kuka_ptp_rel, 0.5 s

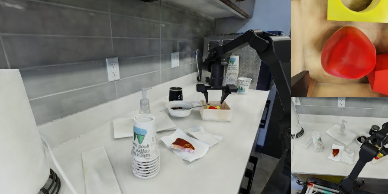R joints -27 121 100 -69 0 23, 364 -185 84, 1 -1 -100, -76 -65 0, 64. Camera -9 547 367, 75 -58 -31, -62 -79 -4

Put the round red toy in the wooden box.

PTP_REL {A1 2.48, A2 -17.90, A3 -7.99, A4 3.92, A5 7.08, A6 1.28}
GRIP(64.6)
